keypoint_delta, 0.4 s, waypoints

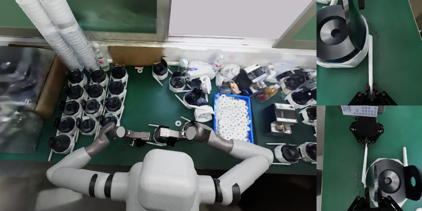R 69 1039 220, -53 85 6, 11 0 99, 13. L -58 1121 220, 59 80 -10, -17 0 -99, 4. Camera 1145, 2 92 40, 100 -2 0

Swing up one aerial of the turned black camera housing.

R499500500502500513499500487 L498493500506496503505496494
